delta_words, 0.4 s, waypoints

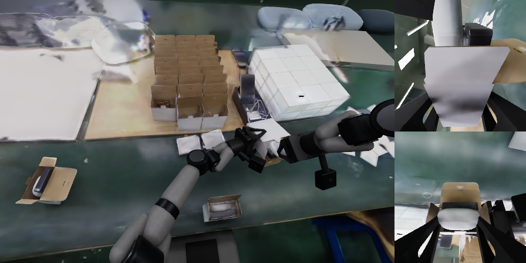R 321 454 203, -4 98 20, -96 2 -27, 55. L 273 507 276, 92 4 40, 11 93 -35, 51. Camera 694, 8 87 49, 100 -10 0

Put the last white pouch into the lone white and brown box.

R left 10 down 13 away 26 tipaway 0 open 16 L right 0 close 3
